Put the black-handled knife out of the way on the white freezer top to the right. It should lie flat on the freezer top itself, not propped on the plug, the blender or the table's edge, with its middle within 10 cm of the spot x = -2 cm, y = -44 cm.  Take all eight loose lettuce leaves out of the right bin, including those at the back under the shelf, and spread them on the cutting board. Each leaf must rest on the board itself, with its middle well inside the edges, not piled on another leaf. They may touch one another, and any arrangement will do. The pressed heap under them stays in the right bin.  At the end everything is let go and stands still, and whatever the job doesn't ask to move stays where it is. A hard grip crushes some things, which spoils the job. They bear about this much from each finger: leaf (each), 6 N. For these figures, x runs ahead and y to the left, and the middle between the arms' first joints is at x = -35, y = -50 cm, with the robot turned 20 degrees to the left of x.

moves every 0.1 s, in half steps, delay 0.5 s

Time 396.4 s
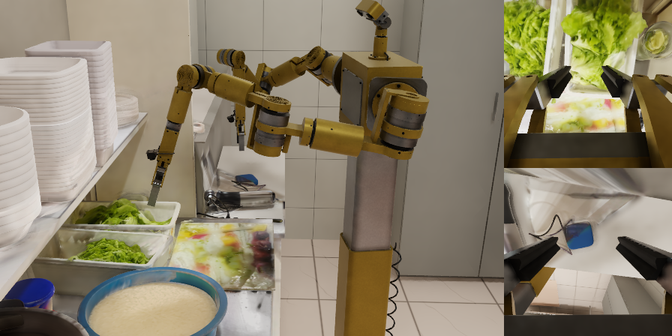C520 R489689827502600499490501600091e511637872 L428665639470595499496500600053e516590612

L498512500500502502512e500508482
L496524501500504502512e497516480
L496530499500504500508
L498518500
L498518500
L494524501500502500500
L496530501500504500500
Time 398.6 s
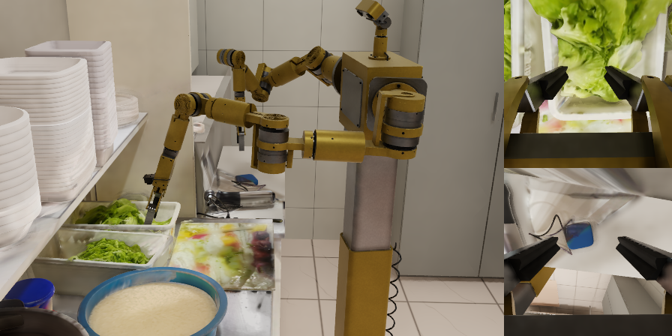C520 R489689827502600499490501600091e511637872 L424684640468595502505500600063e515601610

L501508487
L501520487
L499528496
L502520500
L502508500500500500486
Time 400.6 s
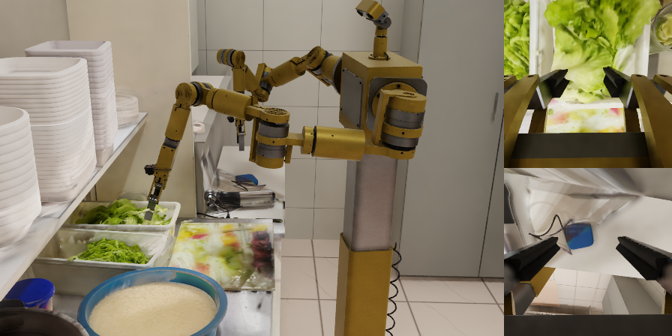C520 R489689827502600499490501600091e511637872 L426672640468595502506500600051e515595609

L511500493
L521500486500500498500
L522500482499500496500e501500471
L523500484
L521500486501500498500
L520500483
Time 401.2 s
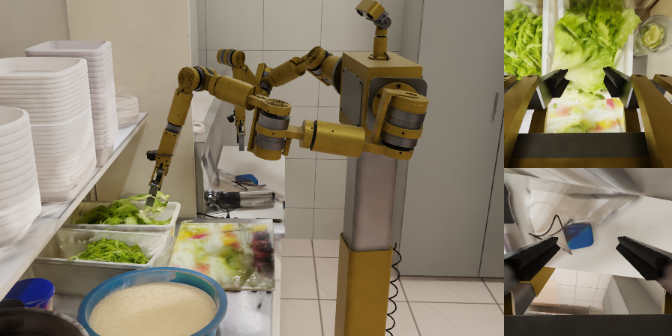C520 R489689827502600499490501600091e511637872 L428665640468595502506500600051e515591607

L523500484500498498500
L523500484
L523498484500500498500
L522500482501500496500
L523500484
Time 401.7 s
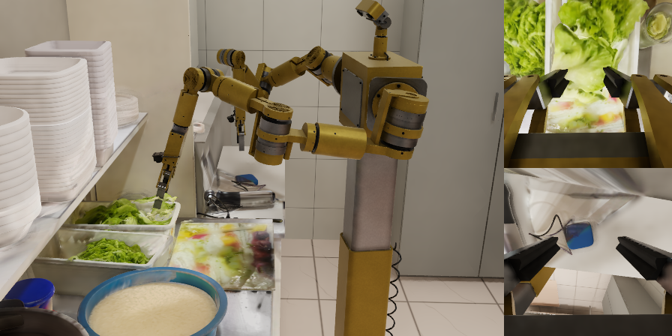C520 R489689827502600499490501600091e511637872 L434666636471596502506499600051e516591599

L523500484500498498500
L523500484
L512498491
L514500490500500498500
L521502486
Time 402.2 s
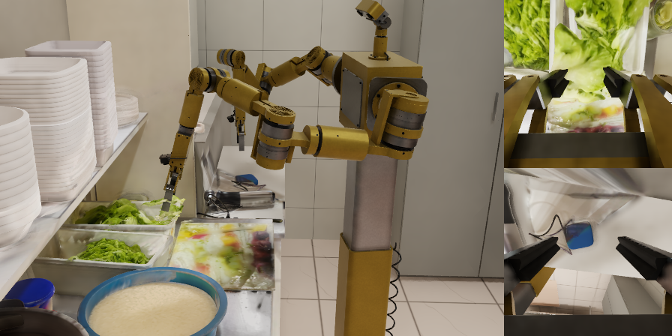C520 R489689827502600499490501600091e511637872 L441666633473596502505499600051e517592592

L523502484501498498500
L523504484
L523504486500500498500
L525504484499500496500
L523502484
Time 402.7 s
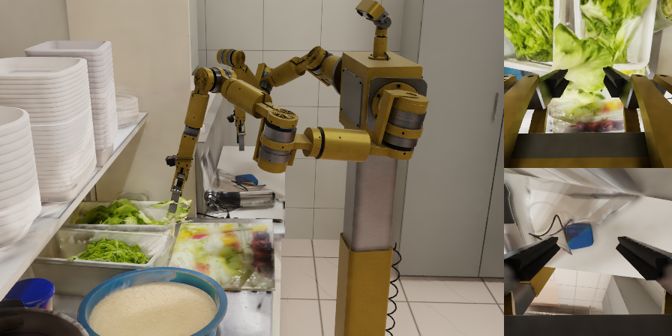C520 R489689827502600499490501600091e511637872 L446666629475597501505500600051e519592587

L523502484500498498500
L523506484
L523508486
L523508484
L523508484500500498500
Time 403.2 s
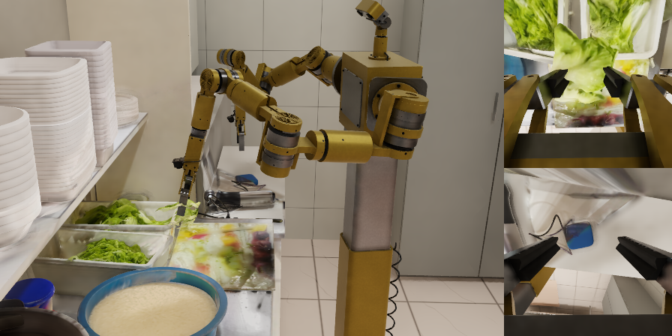C520 R489689827502600499490501600091e511637872 L452666626477597501504500600051e520593581

L523508484e508518482
L523508484e509520479
L526510487
L523510486501500498500
L523510484
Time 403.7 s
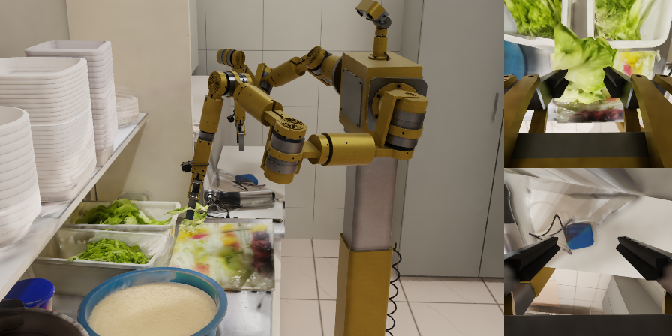C520 R489689827502600499490501600091e511637872 L458668622479598501503500600051e523596575

L523510484
L523510484
L523510486500500498500
L523510484
L521510485
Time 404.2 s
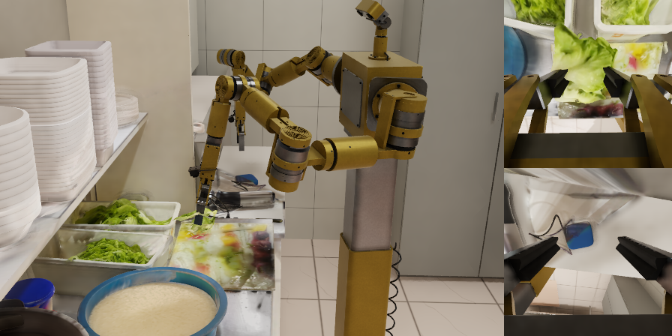C520 R489689827502600499490501600091e511637872 L464670618480598502504499600051e525599570

L523510484
L523510486500498498500
L523510486
L523510486
L523510484
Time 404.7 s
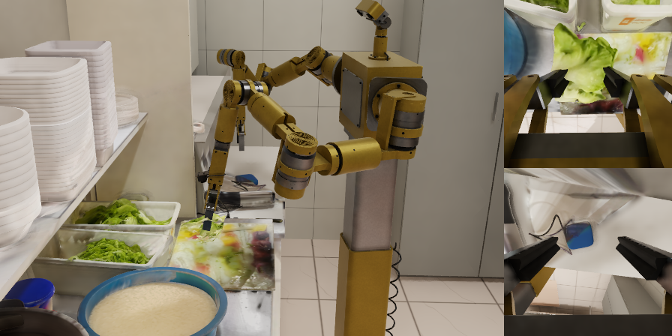C520 R489689827502600499490501600091e511637872 L470673615481598501504499600051e528601564

L523510484
L523510484500500498500
L523510484
L523510486
L523512486
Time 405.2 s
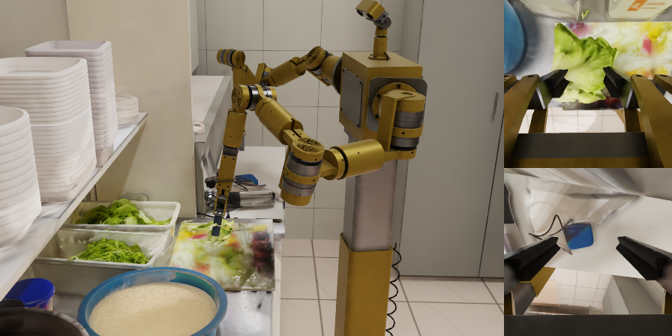C520 R489689827502600499490501600091e511637872 L477676611482598501503499600051e532603560

L514508490
L512508491500498498500
L516514490e508520492
L520518489e514524488
L522520488
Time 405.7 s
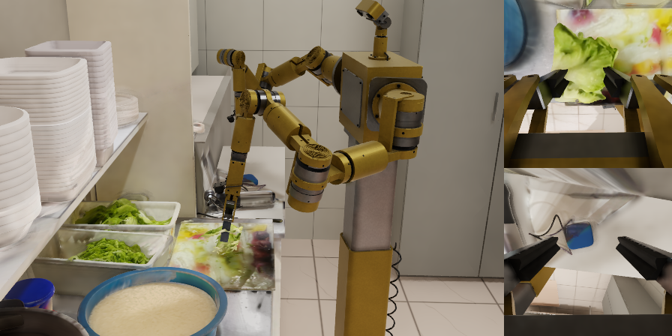C520 R489689827502600499490501600091e511637872 L483678608483599501503500600051e535606555

L521518486500500498500
L521516486
L519518487
L514514490
L509518494
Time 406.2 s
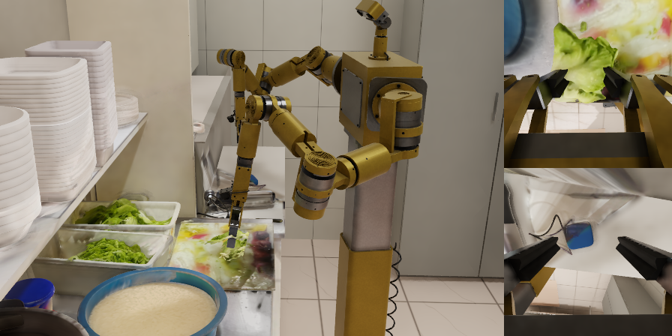C520 R489689827502600499490501600091e511637872 L487682605484599500503500600051e538609553

L505524497
L505528497e506528501
L505530497e506530501
L508532500
L508528498
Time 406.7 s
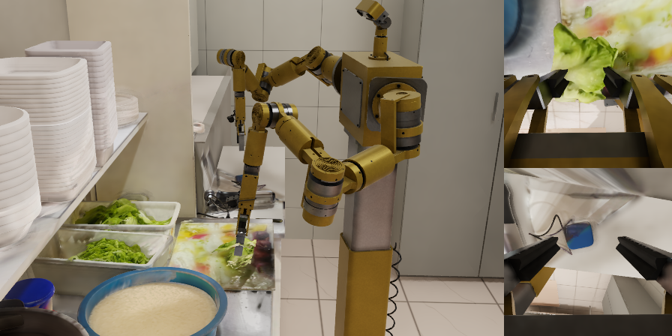C520 R489689827502600499490501600091e511637872 L491686603484599500503500600051e542611550

L505524497
L503522497
L502512500500500498520
L502504500500500498520e499514504
L500500500500500500514e501516504
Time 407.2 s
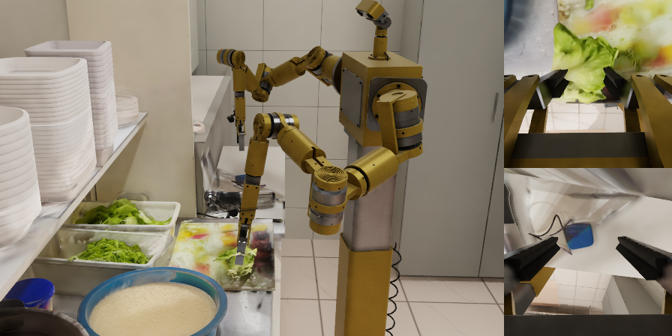C520 R489689827502600499490501600091e511637872 L492693602484599501502500600051e544616549

L503502503
L500482502
L500464500
L496440501
L496424501
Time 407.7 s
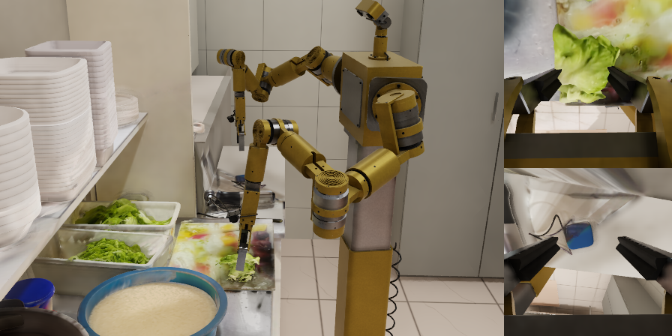C520 R489689827502600499490501600091e511637872 L492696602485599500502500600070e544618549

L486450512
L476482520e479510524
L462474538503500503500e464506540
L449456560505502505500
L440444566504504507500
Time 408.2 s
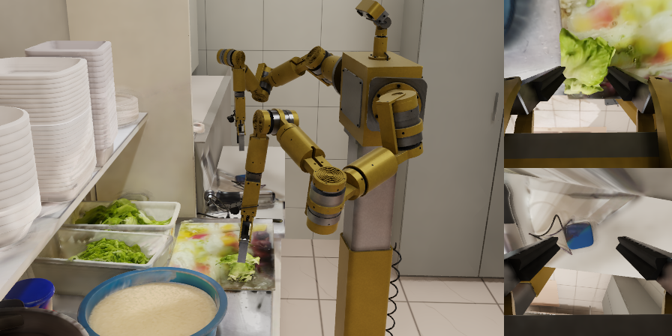C520 R489689827502600499490501600091e511637872 L493688602486599500503500600070e542616550

L440442566504506507500
L441444568504506507500
L440444566504504507500
L442442566504504507500
L442442566504504507500
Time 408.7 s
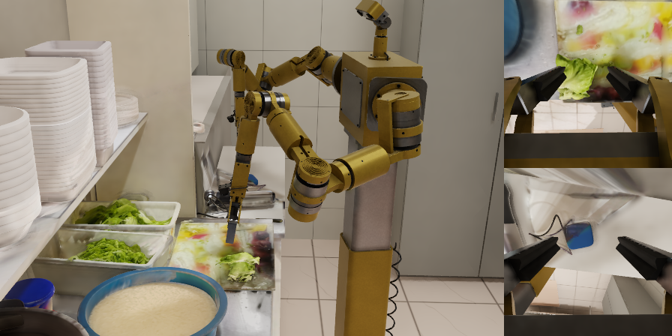C520 R489689827502600499490501600091e511637872 L482676612482598503502498600070e533612560

L442444566504504507500
L442444566504502507500
L442444566504502507500
L444444565504504507500
L444444565504504507500
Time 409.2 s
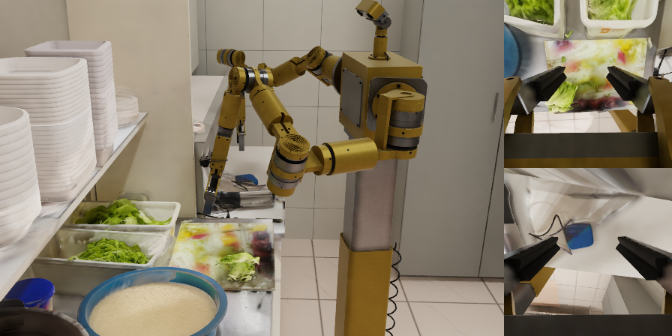C520 R489689827502600499490501600091e511637872 L466661628477597506507495600070e523602575

L444444567504504507500
L471468540
L497492513
hold
Le498508509
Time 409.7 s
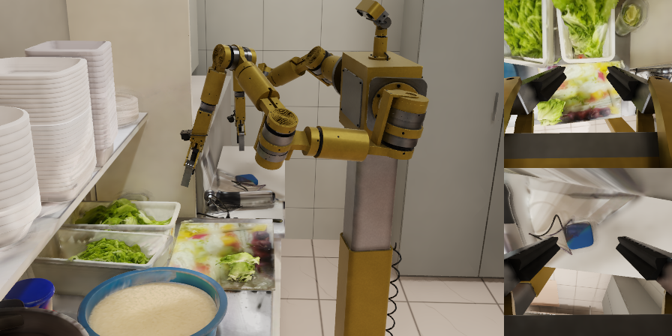C520 R489689827502600499490501600091e511637872 L450647644470595511510492599070e518592590

Le498508509
L503504505
hold
hold
hold
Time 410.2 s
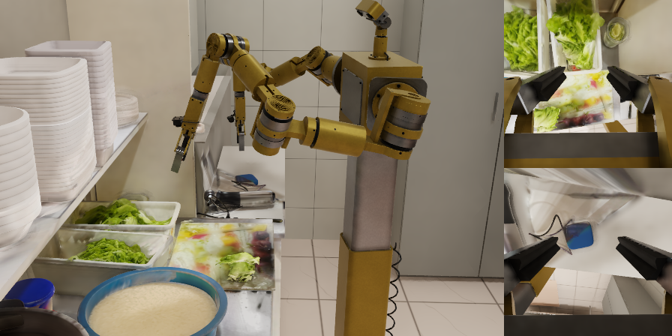C520 R489689827502600499490501600091e511637872 L445642649467594511511492599070e517587598

hold
hold
hold
L494510501500500500485
L488520503500500500485
L486526503500500498490
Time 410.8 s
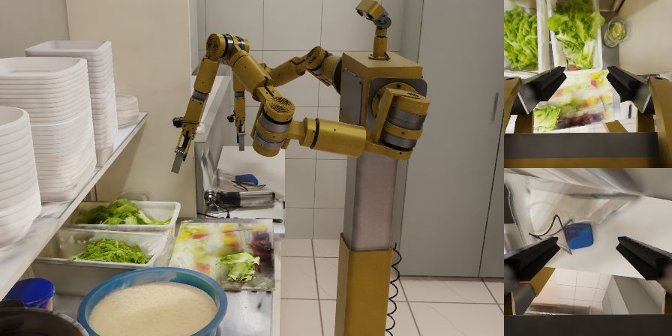C520 R489689827502600499490501600091e511637872 L446642650468594512511491599070e516588598

L486526503
L489522505
L489522505
L488524503
L488526503
